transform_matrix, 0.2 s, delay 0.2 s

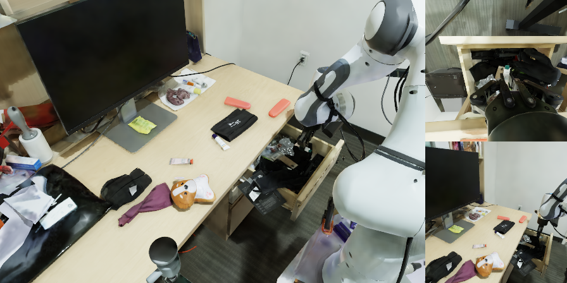R 364 -400 -57, 0 3 -100, -7 100 3, 19. Camera 44 445 830, 48 -50 -72, -72 -69 0
matrix: -0.997 -0.072 0.003 0.364 -0.072 0.997 0.026 -0.400 -0.005 0.026 -1.000 -0.057; gripper: 0.019

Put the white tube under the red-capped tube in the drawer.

matrix: -0.996 -0.084 0.000 0.360 -0.084 0.996 0.001 -0.468 0.000 0.001 -1.000 -0.152; gripper: 0.000
